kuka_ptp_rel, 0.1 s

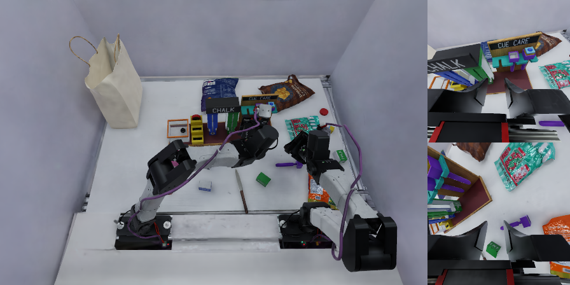R joints 2 54 25 -10 1 37, 280 -275 104, 76 1 -64, -37 -81 -45, 39. L joints -64 119 85 10 -61 -14, 361 -99 181, 98 -1 -20, -3 -99 -12, 39. Camera -171 40 954, 49 0 -87, -1 -100 0

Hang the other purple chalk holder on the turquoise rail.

R: PTP_REL {A1 -0.12, A2 0.92, A3 1.29, A4 -2.27, A5 0.05, A6 2.01}
R: GRIP(38.2)
L: PTP_REL {A1 -0.29, A2 -3.36, A3 -3.53, A4 -1.32, A5 1.55, A6 0.23}
L: GRIP(38.7)
